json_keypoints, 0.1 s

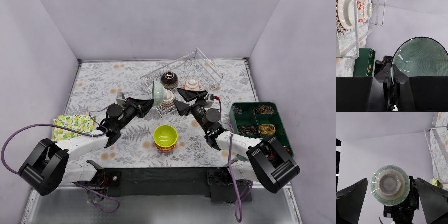R 312 -72 241, 86 50 9, 0 18 -98, 84. L 304 46 210, 78 -62 -10, 16 4 99, 3. Camera -127 -29 888, 48 1 -88, -1 -100 -1
{"right": {"points": [208.4, -132.4, 230.1, 311.9, -81.8, 292.1, 311.6, -63.1, 189.6]}, "left": {"points": [210.1, 120.2, 222.1, 305.5, 46.5, 221.5, 301.7, 45.5, 198.4]}}

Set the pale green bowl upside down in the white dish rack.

{"right": {"points": [209.2, -132.5, 228.3, 313.1, -81.8, 290.0, 312.2, -63.2, 186.1]}, "left": {"points": [210.3, 121.2, 221.4, 305.4, 47.4, 217.9, 302.0, 46.6, 198.2]}}
